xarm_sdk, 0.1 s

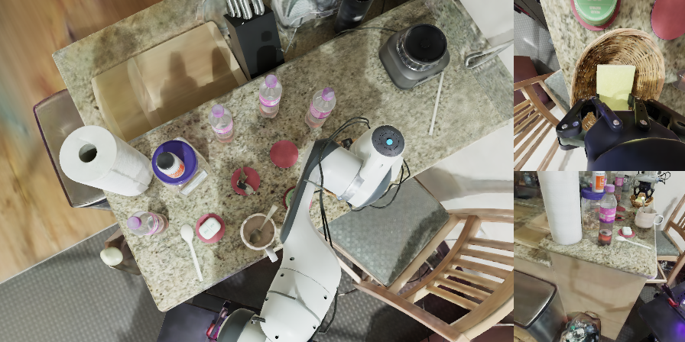R 737 -125 29, 0 0 -100, 81 59 0, 59. Camera 487 80 1079, 16 5 -99, 28 -96 0
arm.set_servo_cartesian([736.5, -125.3, 29.3, 179.9, 0.3, 126.0])
arm.set_gripper_position(578)

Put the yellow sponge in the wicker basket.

arm.set_servo_cartesian([733.7, -125.9, 21.1, 179.9, -0.1, 125.6])
arm.set_gripper_position(189)
